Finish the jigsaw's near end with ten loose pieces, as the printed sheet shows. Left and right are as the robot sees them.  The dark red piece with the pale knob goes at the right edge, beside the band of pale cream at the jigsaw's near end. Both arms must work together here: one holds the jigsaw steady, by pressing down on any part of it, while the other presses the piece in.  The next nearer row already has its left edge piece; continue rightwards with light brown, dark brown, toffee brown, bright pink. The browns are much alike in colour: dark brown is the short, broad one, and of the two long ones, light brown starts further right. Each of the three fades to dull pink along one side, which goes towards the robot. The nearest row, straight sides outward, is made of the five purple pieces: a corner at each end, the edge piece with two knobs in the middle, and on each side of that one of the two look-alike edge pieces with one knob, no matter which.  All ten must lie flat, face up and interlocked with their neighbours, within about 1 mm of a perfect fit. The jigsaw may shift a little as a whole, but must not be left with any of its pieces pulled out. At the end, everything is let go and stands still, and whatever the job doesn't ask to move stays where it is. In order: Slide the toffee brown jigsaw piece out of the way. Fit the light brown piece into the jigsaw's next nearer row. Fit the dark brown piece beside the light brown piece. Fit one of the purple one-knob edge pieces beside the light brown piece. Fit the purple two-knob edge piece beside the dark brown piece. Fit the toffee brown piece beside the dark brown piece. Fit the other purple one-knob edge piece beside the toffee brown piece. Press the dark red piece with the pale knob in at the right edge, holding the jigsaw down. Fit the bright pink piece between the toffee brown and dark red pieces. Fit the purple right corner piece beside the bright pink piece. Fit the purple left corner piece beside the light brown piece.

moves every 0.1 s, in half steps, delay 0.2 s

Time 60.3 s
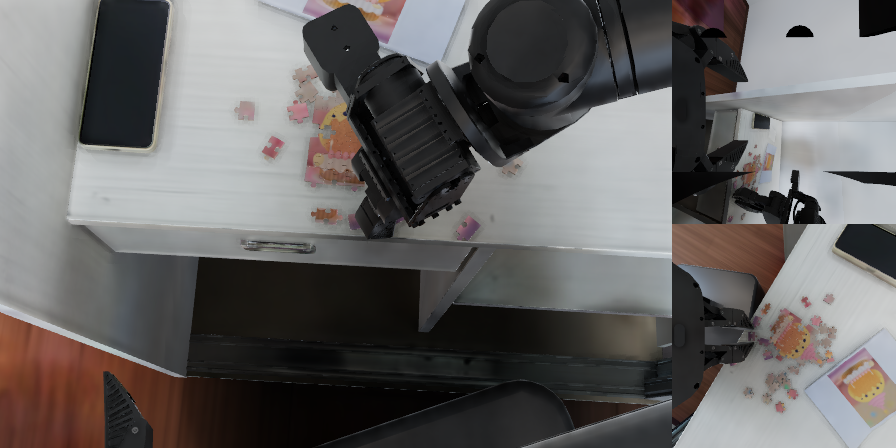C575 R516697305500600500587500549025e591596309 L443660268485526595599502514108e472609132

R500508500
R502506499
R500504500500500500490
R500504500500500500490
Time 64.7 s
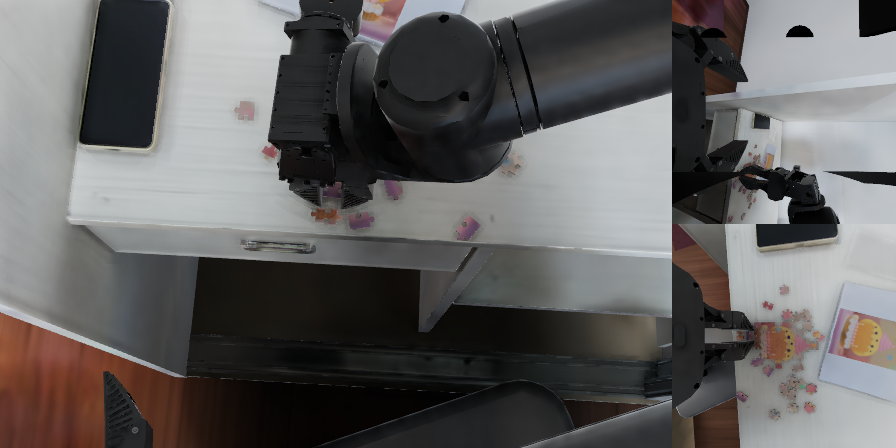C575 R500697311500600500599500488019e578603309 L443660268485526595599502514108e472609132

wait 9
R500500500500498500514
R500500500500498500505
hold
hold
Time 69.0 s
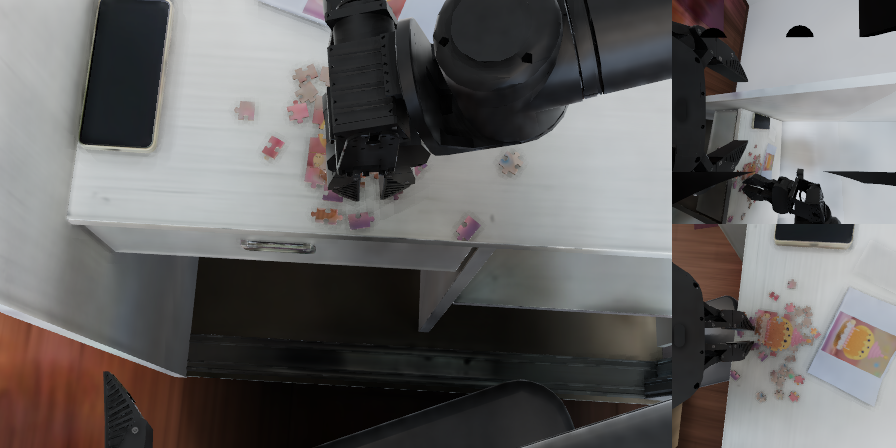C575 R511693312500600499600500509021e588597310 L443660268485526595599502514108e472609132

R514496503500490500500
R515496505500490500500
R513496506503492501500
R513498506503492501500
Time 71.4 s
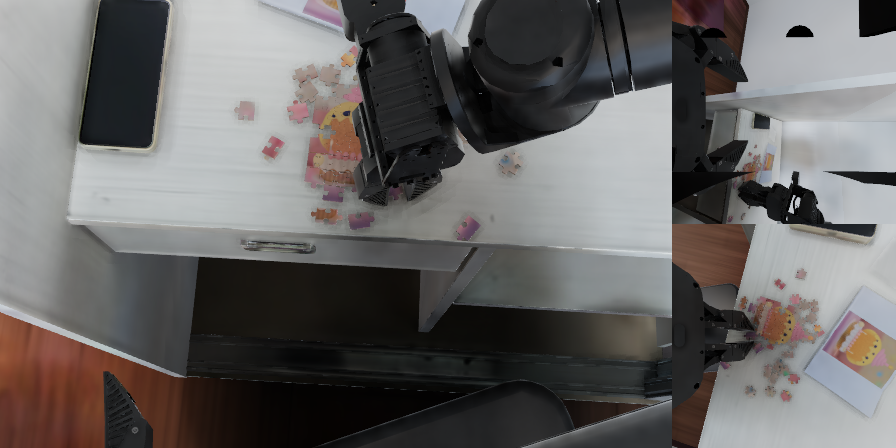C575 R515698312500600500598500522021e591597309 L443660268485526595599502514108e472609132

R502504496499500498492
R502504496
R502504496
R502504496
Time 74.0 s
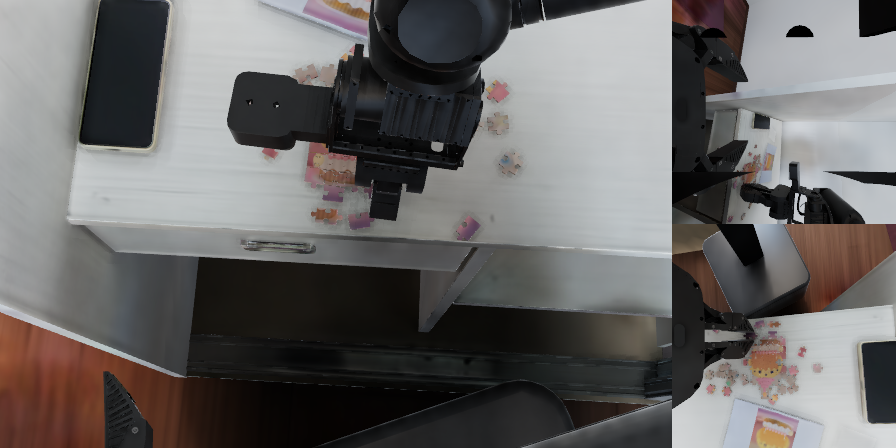C575 R512694310501600499513501599014e576588313 L443660268485526595599502514108e472609132

R497498502
R497498502
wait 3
R489504502
R482508502
R481508500
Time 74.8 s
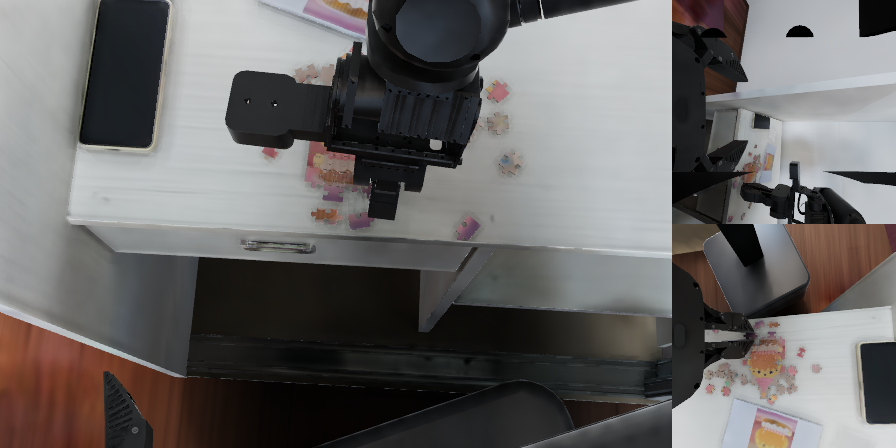C575 R511694311500600499512501599014e575588313 L443660268485526595599502514108e472609132

R488506500
R488508500500498500500
R488510500
R487510499
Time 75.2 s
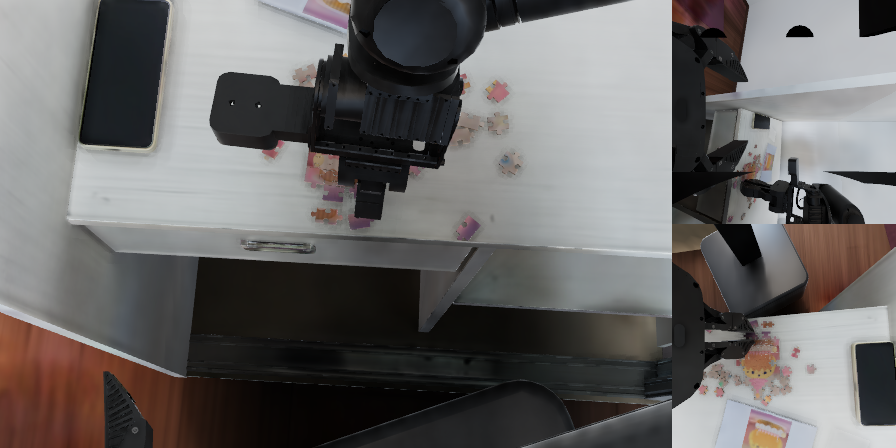C575 R508695311500600500512500599014e573589312 L443660268485526595599502514108e472609132

R493508500
R497508499
R500506500
hold
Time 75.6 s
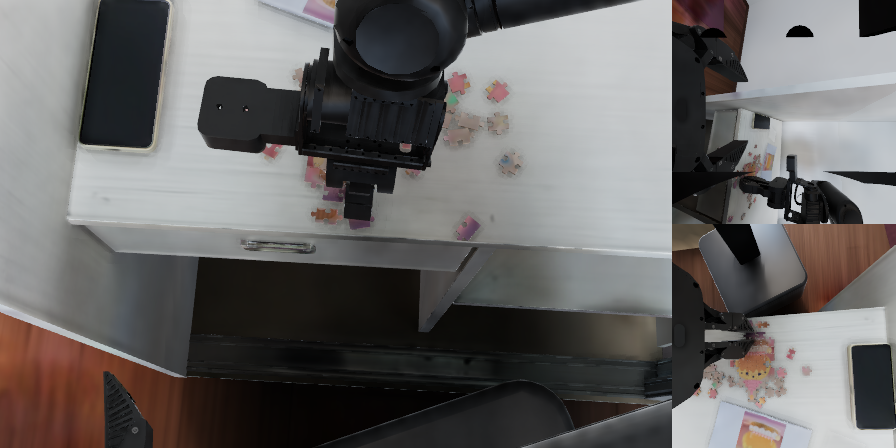C575 R506696311500600500511500599014e571589312 L443660268485526595599502514108e472609132

hold
hold
hold
hold
hold
hold
hold
hold
hold
hold
hold
R499500498
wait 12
R500500500500500500514
R500500500500500500505
hold
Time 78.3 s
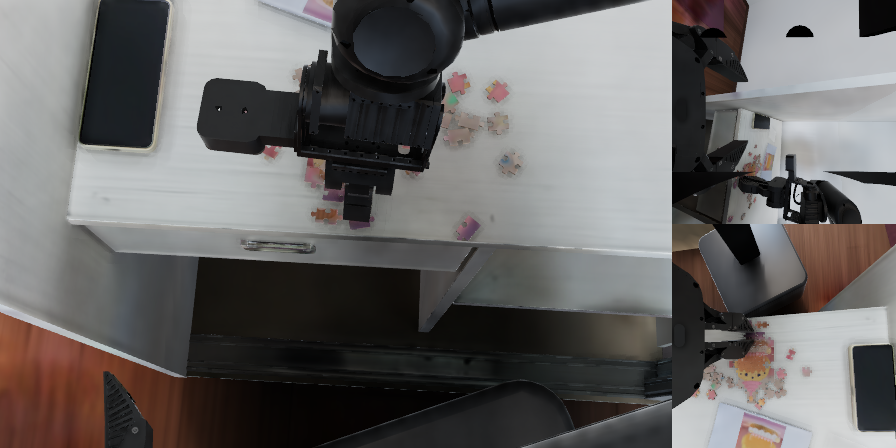C575 R506697311500600499511501599017e570590312 L443660268485526595599502514108e472609132

hold
hold
hold
R500496500
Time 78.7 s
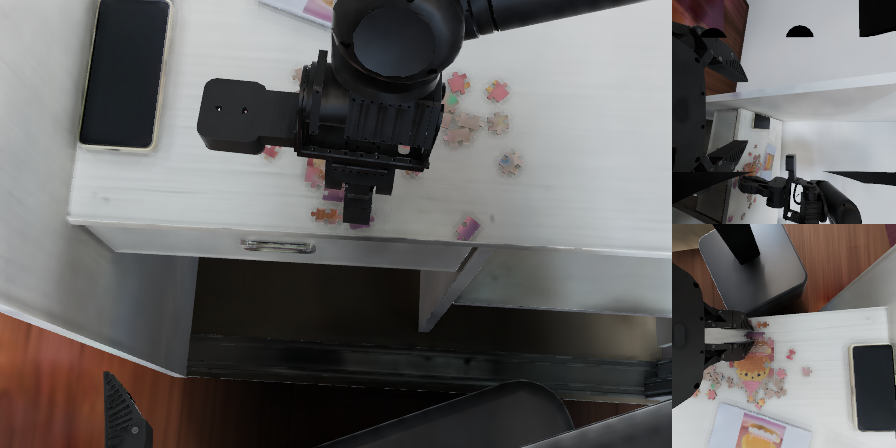C575 R506697311500600499511501599020e570590312 L443660268485526595599502514108e472609132

R500492500
R496494500501500502487
R489496502501500502487
R492502503500500500491
R496506500
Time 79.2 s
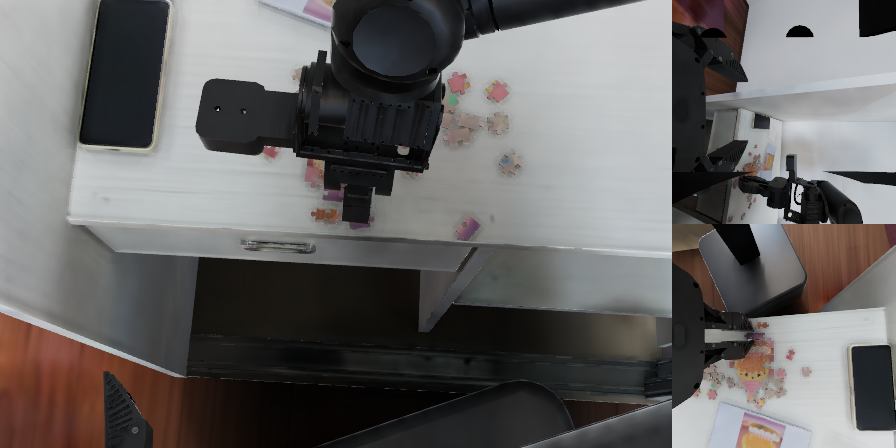C575 R505696311500600500512500599007e570590312 L443660268485526595599502514108e472609132

R502510499
R507512496
R505510497
R504508495
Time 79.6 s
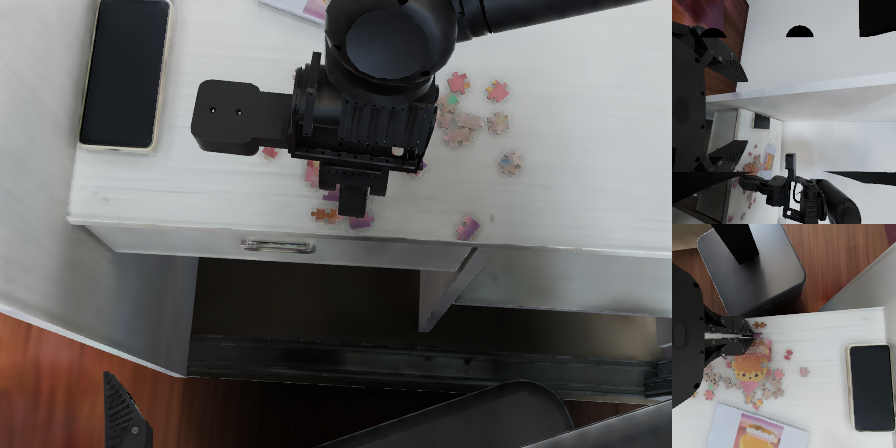C575 R505697311500600500511500599004e569590312 L443660268485526595599502514108e472609132

R504508495
R503506498
R503504498
R503504498
R503504498
R503504498
R503504498
R503504498
R503504498
R503504498
R503504498
R503504498
R503504498
R503504498
R503504498
R503504498
R497492507500500500505
R488482515500500500505
R493486512
R498494501
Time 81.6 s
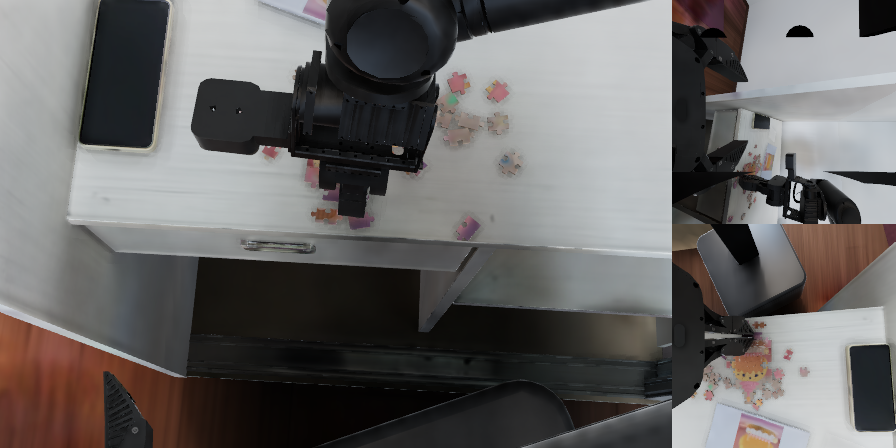C575 R504696312500600499512501599008e569590312 L443660268485526595599502514108e472609132

R507500493
R508502490
R506506494
R503510498
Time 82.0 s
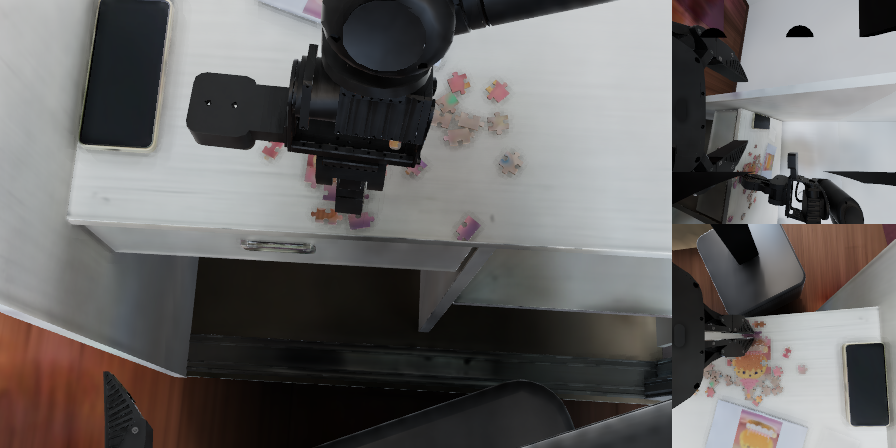C575 R505696311499600500512500599008e569589312 L443660268485526595599502514108e472609132

R503510501
R502508499
R502504499
hold
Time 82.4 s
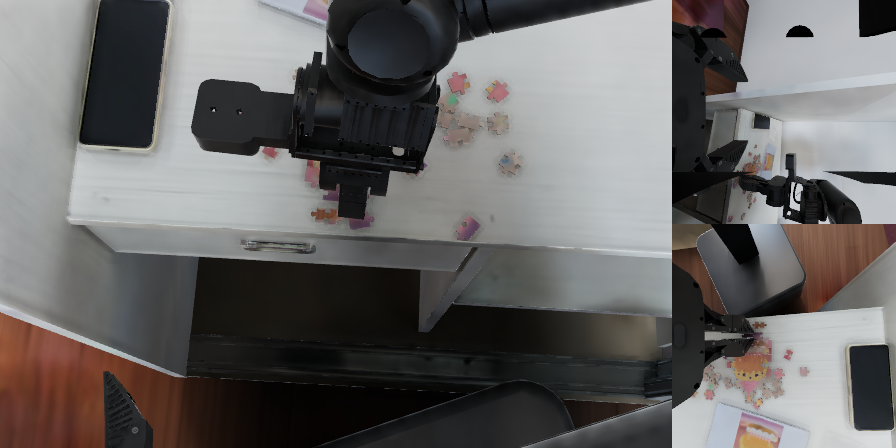C575 R505697311499600500512500599008e569590312 L443660268485526595599502514108e472609132

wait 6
R495492508
R490482514
R502476511502500499511
R515476502500500500511
R522480498500498500508
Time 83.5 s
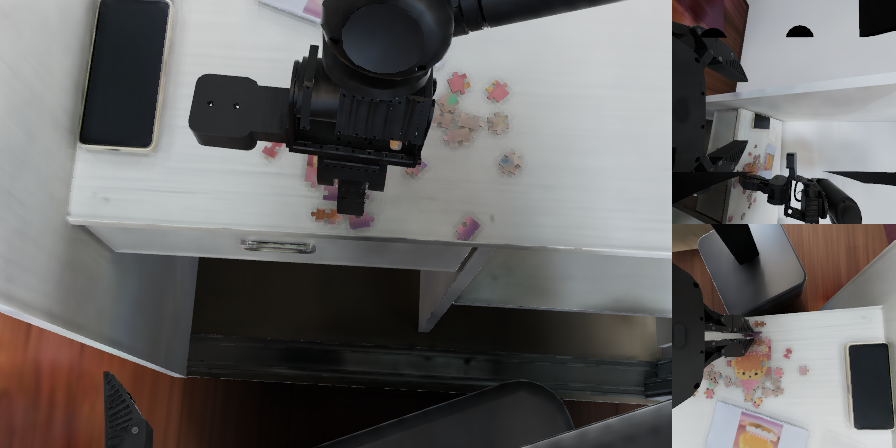C575 R505695312500600500512500599011e570589312 L443660268485526595599502514108e472609132

R514484500
R512490500
R512494500
R512494500
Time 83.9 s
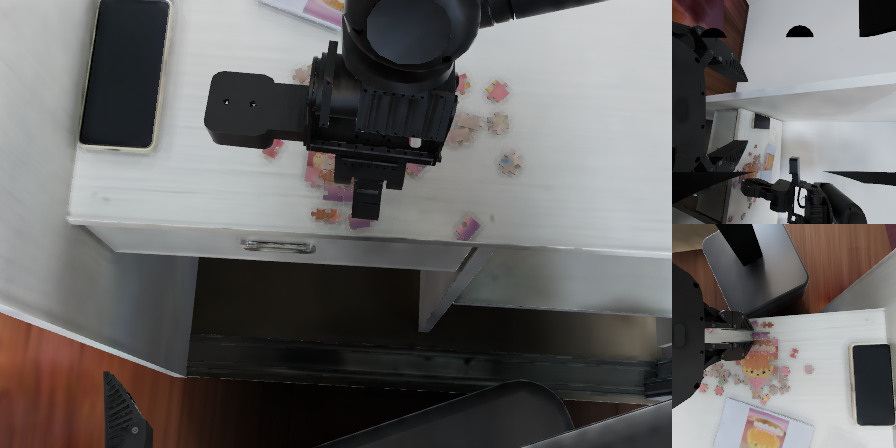C575 R509694311500600499511501599018e573588313 L443660268485526595599502514108e472609132

R512494500
R512496500
R512496500
R507496500
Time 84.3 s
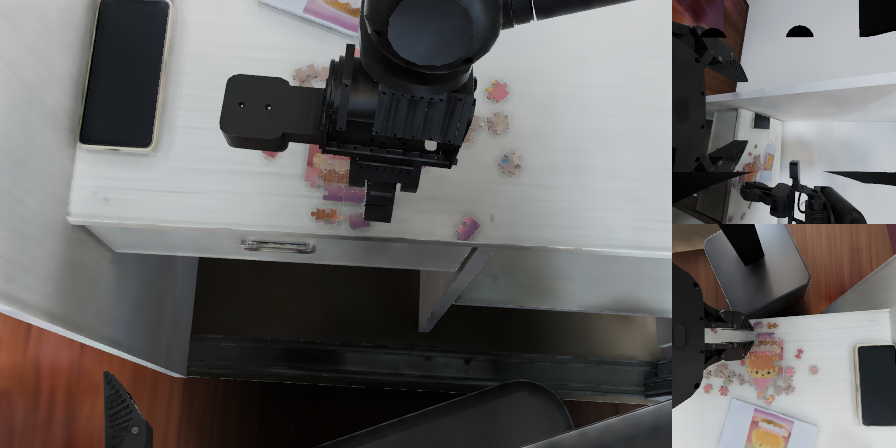C575 R512693310500600499511501599019e576588313 L443660268485526595599502514108e472609132

R501496502
R498496501
R498496501
R498496501
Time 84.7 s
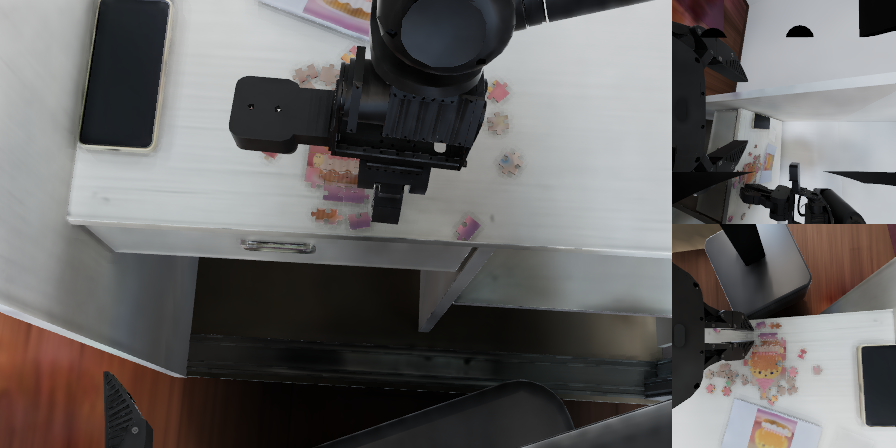C575 R513693310500600500511500599019e577588313 L443660268485526595599502514108e472609132

R498496504
R498496504
R499496503
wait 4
R484506501500500500488
R471514502500500500488
R478512500500500500492
R483510499
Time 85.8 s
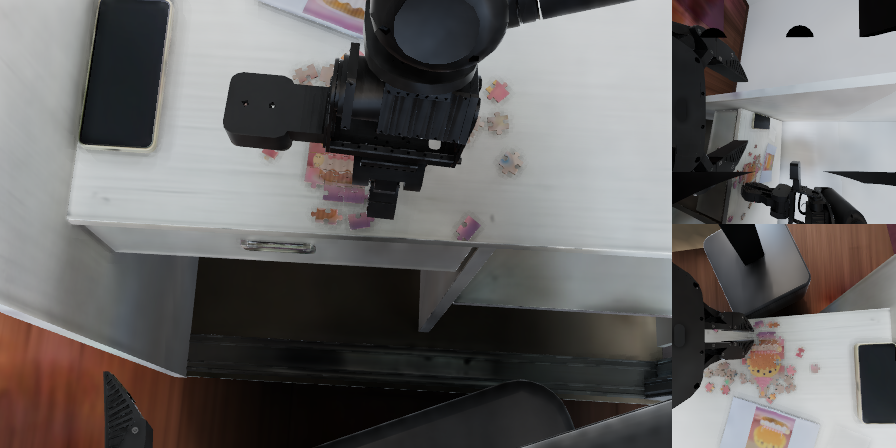C575 R509694311500600500511500599007e574588313 L443660268485526595599502514108e472609132

R479512501
R478512500
R487510499
R494512499
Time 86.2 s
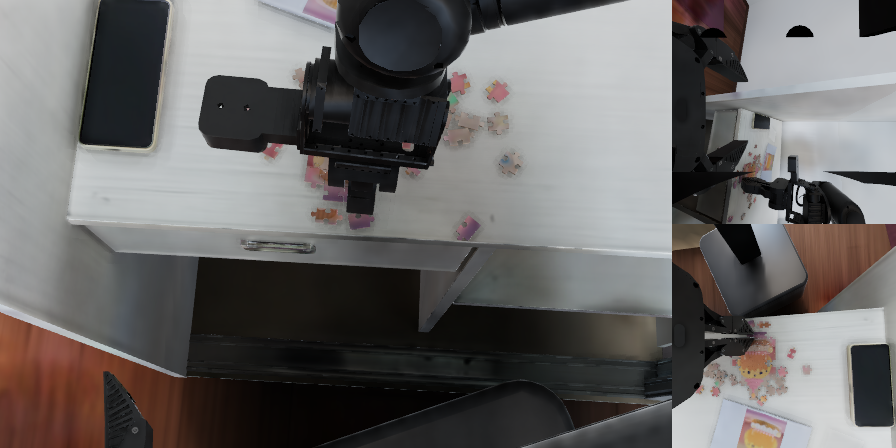C575 R506695311500600500511500599005e571589312 L443660268485526595599502514108e472609132

R497514499
R502516496
R505516492
R505510492
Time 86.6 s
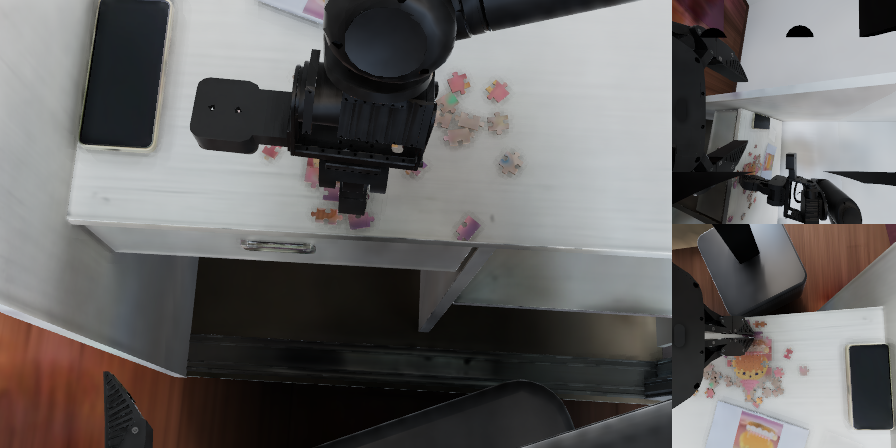C575 R505697312500600500511500599005e569590312 L443660268485526595599502514108e472609132

R506508494
R506508494
R504506495
R502504496
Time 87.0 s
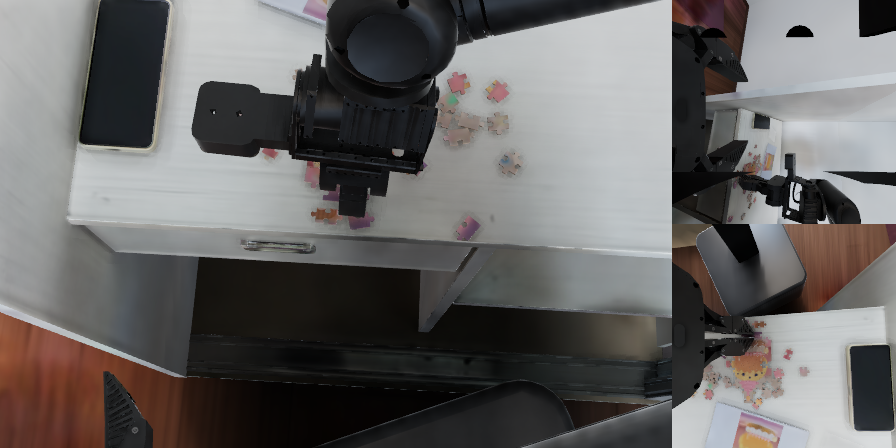C575 R505697311500600500511500599005e569590312 L443660268485526595599502514108e472609132

R502504496
R502504496
R502504496
R502504496
R502504496
R502504496
R502504496
R502504496
R502504496
R502504496
R502504496
R502504496
R502504496
R494492506
R486482516
R478474502500500500516
R474470481501502502516
R479482475501500502512
R485494484501498502505
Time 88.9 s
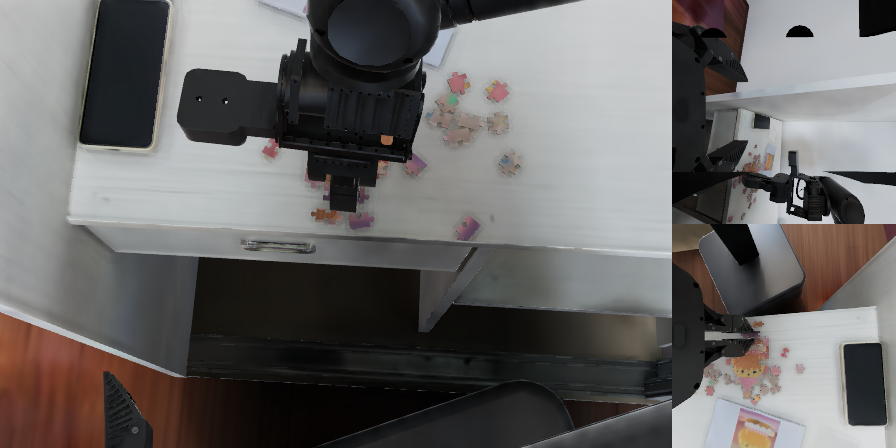C575 R502693310500600500512500599018e566588312 L443660268485526595599502514108e472609132

R489498486
R489500486
R489500486
R492502488
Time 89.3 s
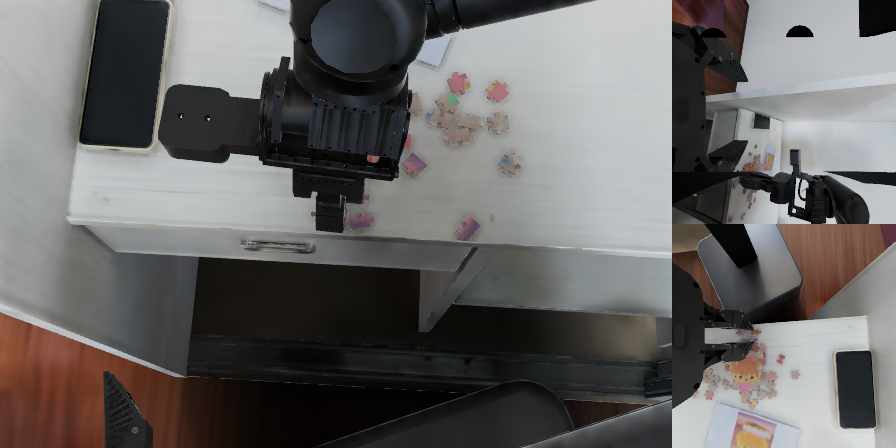C575 R499692307500600500511500599021e565588312 L443660268485526595599502514108e472609132

R496502493
hold
hold
hold
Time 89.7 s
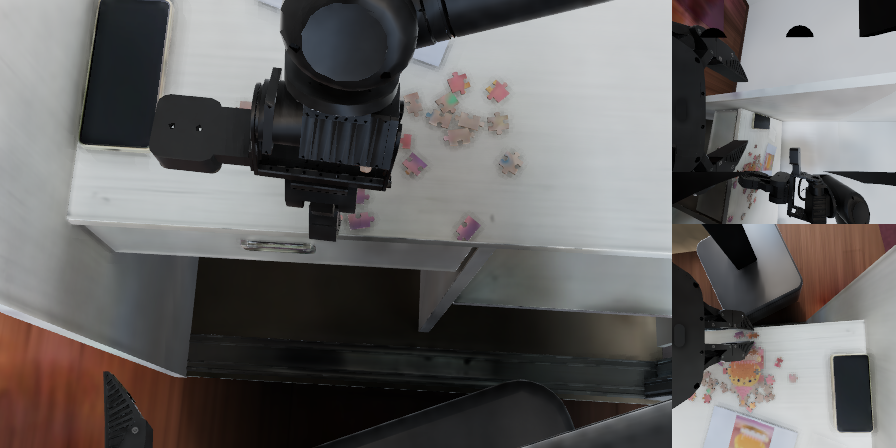C575 R499692306500600500511500599021e564589312 L443660268485526595599502514108e472609132

hold
R499514498
R496528498
R499528498
R501520497
R500514500
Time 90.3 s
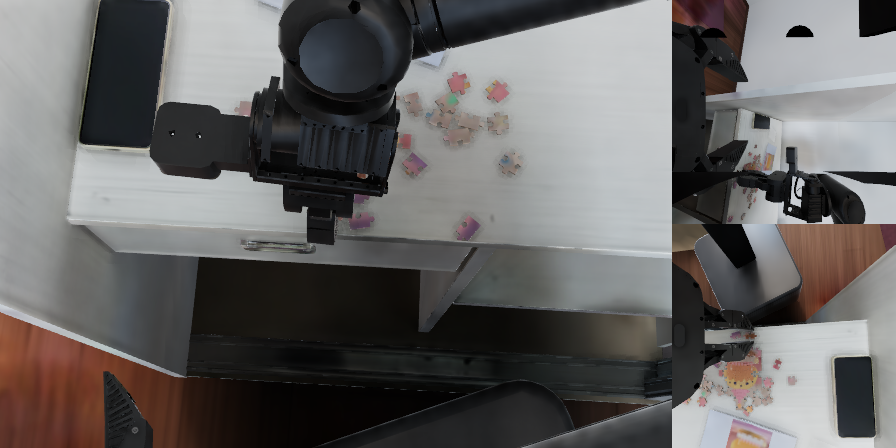C575 R498697306500600500511500599021e563590311 L443660268485526595599502514108e472609132

R500510500
R500506500
R500506500
R500506500500502500489
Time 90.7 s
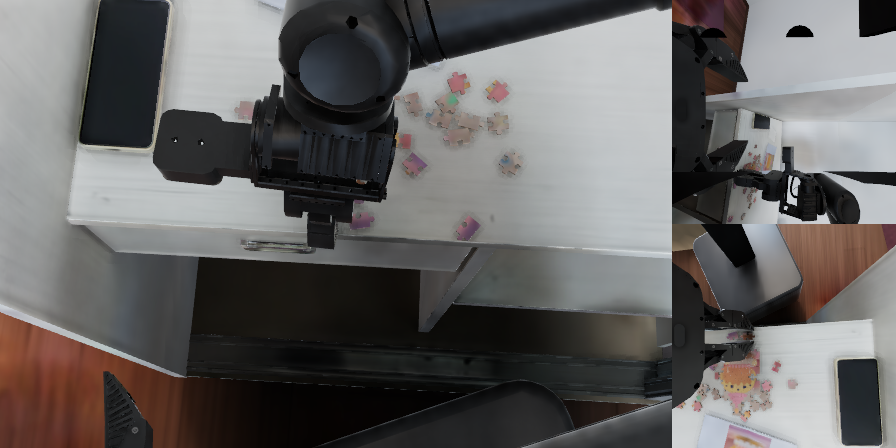C575 R498698306500600500511500599021e563592311 L443660268485526595599502514108e472609132

R500506500500502500489
R500506500500502500492
R501502497
R502502496
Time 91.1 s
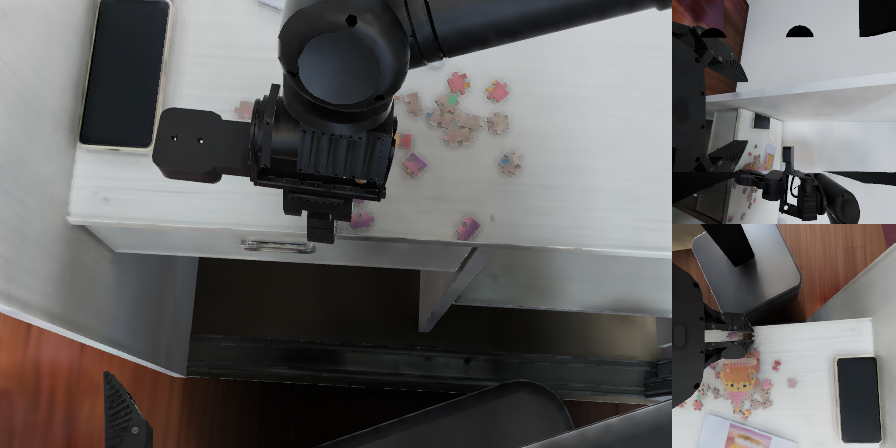C575 R498698306500600501512499599014e563592311 L443660268485526595599502514108e472609132

R502502496
R501502497497500499507
hold
R502490499
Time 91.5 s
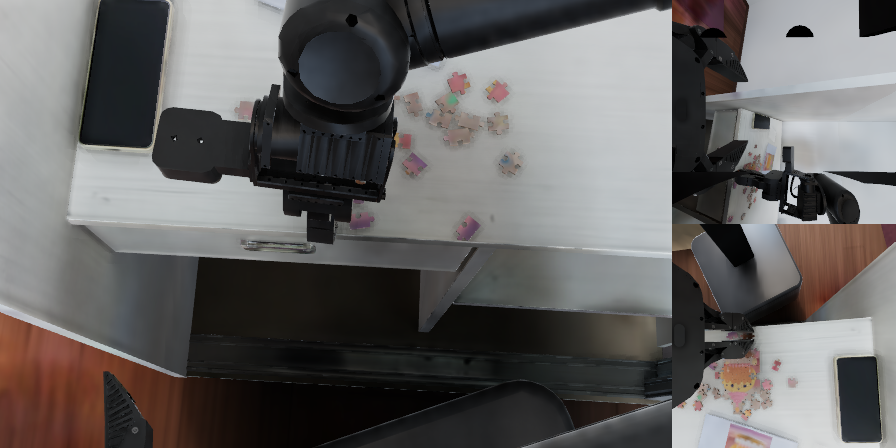C575 R498698306500600500512500599014e563591311 L443660268485526595599502514108e472609132

R502478499
R527474516
R546478528
R553486530e554494506
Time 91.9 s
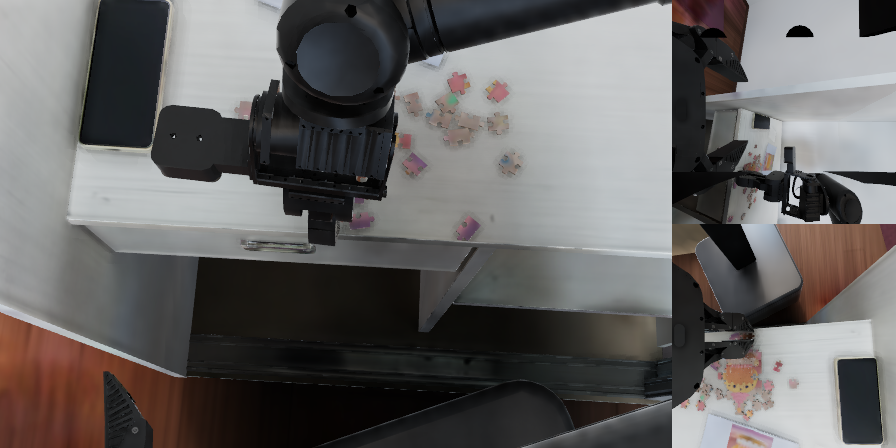C575 R502695307500600499512501599014e566590312 L443660268485526595599502514108e472609132

R530490517
R522496512
R524498511
R527498513
